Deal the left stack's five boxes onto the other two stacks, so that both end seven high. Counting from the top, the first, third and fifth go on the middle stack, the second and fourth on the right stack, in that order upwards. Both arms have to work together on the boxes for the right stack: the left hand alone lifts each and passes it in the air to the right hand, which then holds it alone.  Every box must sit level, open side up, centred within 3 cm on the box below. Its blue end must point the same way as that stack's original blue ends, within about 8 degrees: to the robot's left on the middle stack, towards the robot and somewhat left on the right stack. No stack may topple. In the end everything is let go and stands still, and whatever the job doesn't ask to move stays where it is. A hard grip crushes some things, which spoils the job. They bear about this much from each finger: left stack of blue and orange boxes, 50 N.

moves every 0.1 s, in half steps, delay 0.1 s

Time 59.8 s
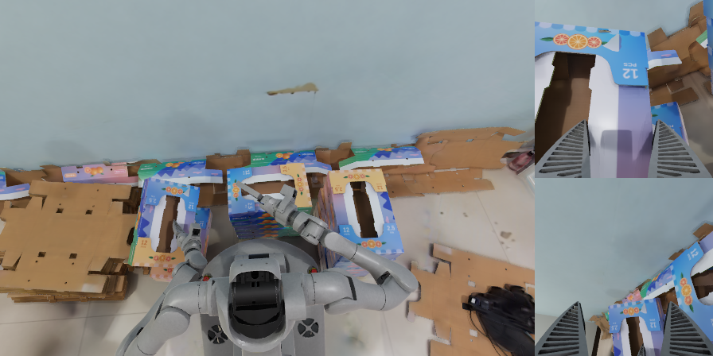C560 R468768392425527560540592508119e598774294 L392838385462553576585552506095e378773254

R426476498486484505500 L497492510505496510500e536536498
R454474502494490506500 L496492510504498508500e537534490
R454478502494490504500 L504500504500496504500
R436494491486486503500 L502494506502494506500
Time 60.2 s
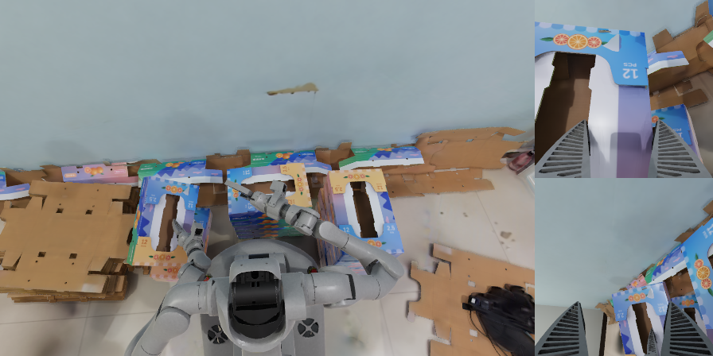C560 R457766391420530551536593503119e590779307 L392837386458549576582556509095e382777255

R424484490486484503500 L499488510503494510500
R450484495494488502500 L498492508504496508500e530524498
R448486493494488502500 L498490508504496506500e534526494
R435500487490486501500 L504496504502496506500
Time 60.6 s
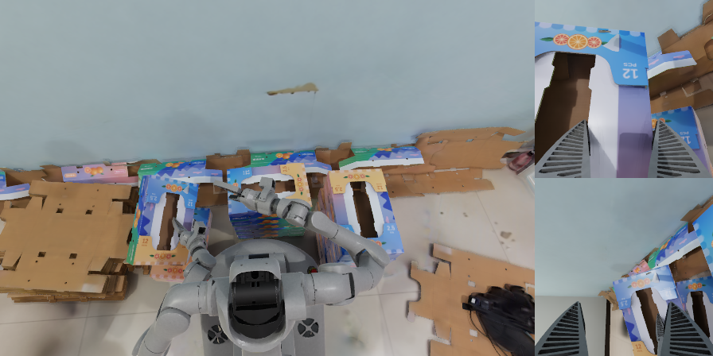C560 R445765389415532542535594498119e581782317 L391835387453545576578561513095e387782256

R425496486490484501500e457492568 L506494506502496508500
R446494489494488500500e479480555 L500490508504496506500
R452494498498492498500 L500488508504496506500e534522498
R438504491496490498500 L500488508503496510500e542526498
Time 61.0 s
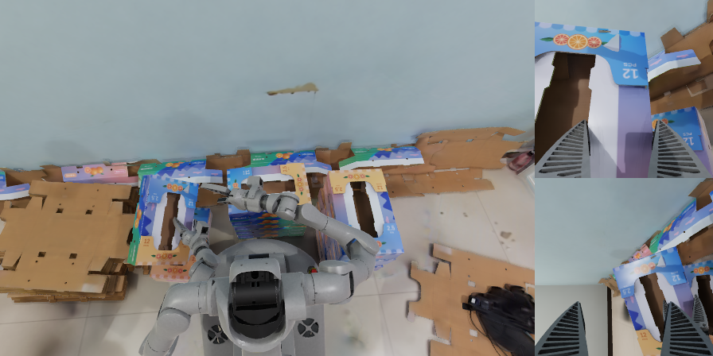C560 R433765387412534532535594496119e574781326 L391833388449541575575565516095e391785257

R427508486496488498500 L506496506502496508500
R448502489500492498500e474484541 L504496506502496504500
R449510487504494496500e480482535 L500488506504496506500
R442518491506494494500 L500486506503496510500
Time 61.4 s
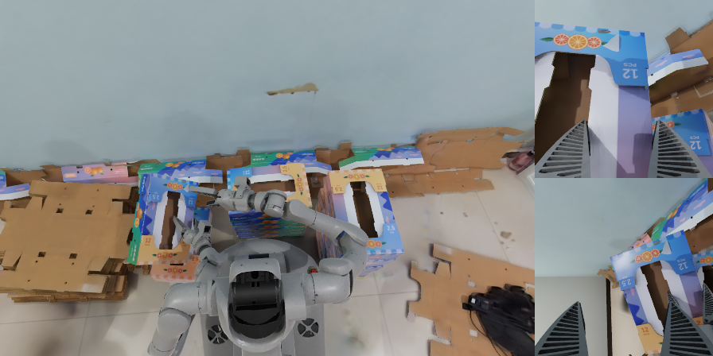C560 R421768384411536527537593497119e566781333 L392832388445538575571568518095e397789257

R433518487508492496500 L502486508503496510500e542522504
R450512489506494498500 L500490508502496506500e542520498
R451518486508496496500 L508502504500496504500
R443530483512498493500e467494520 L506498506502496508500
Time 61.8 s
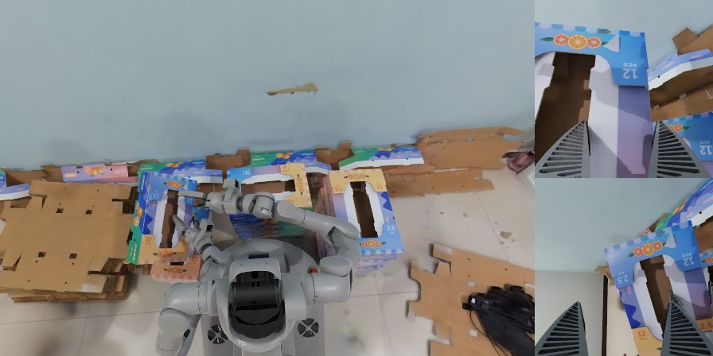C560 R411772382411537526539592503119e559780336 L392831389441534573567571521095e402792258

R435534481514496493500e461492520 L502492508503496510500
R456516494512498497500 L500492506504496506500e532512498
R456524492512500497500 L502494506e532508492
R447536487516500493500 L506504502
